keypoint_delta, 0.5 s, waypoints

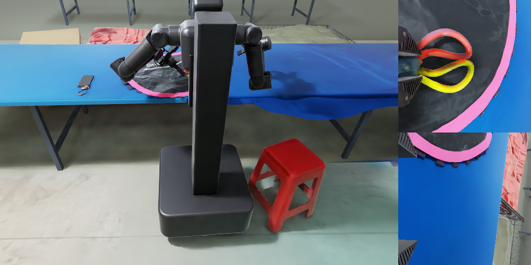R 352 720 1852, -28 56 78, 94 -2 35, 108. L -90 821 1700, 56 76 34, 52 0 -86, 31. Camera 894, 2 62 78, 100 -3 0

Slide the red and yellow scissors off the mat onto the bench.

L377480531470500557495499499
